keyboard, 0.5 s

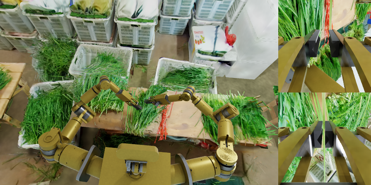R 92 1227 628, -65 71 26, -66 -70 27, 4. L 31 1215 563, 66 72 -23, 68 -70 -24, 17. Camera 1420, 2 86 50, 100 -3 0

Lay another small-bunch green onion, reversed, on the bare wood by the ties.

R> d104 f1 w18 k10 e40 l9 x3 L> a54 f30 w2 i3 q5 j14 x1
